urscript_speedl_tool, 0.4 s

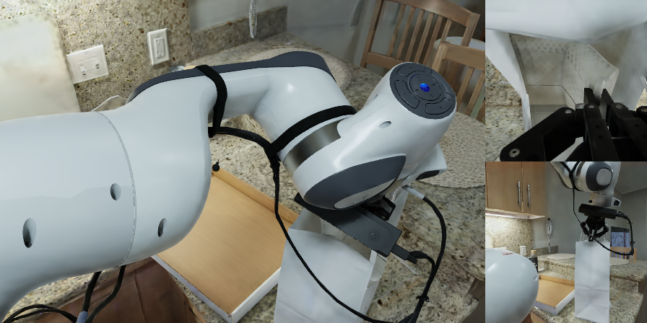R 163 526 538, -3 90 44, -83 -27 48, 9. Camera 867, 0 62 78, 100 0 0

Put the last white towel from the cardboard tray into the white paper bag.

speedl(in_tool([0.028, -0.011, 0.021, 0.01, -0.09, 0.00]), a=5)
rq_move(254)
